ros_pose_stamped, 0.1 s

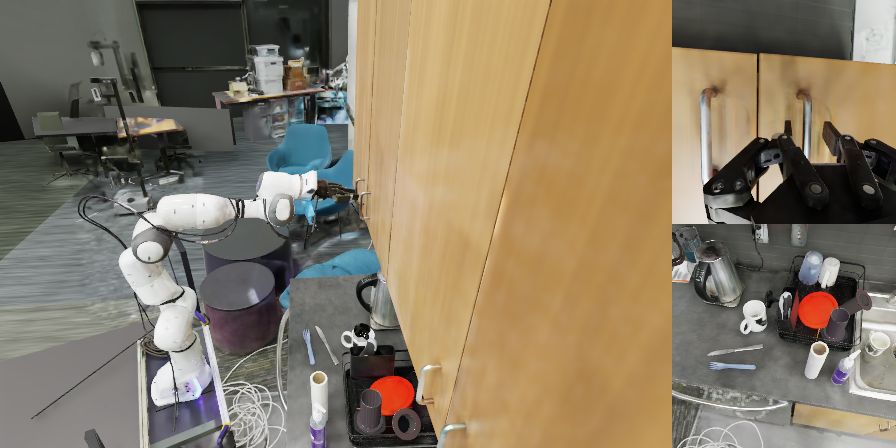R 670 -34 598, 95 -15 -27, 16 99 0, 41. Camera 81 -1112 1205, 37 77 -51, 90 -43 0
pose: {position: {x: 0.6703, y: -0.0340, z: 0.5980}, orientation: {x: 0.062, y: 0.794, z: -0.047, w: 0.602}}
gripper: {position: 0.0408}

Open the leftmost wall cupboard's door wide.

pose: {position: {x: 0.6852, y: -0.0360, z: 0.6004}, orientation: {x: 0.064, y: 0.791, z: -0.045, w: 0.607}}
gripper: {position: 0.0006}
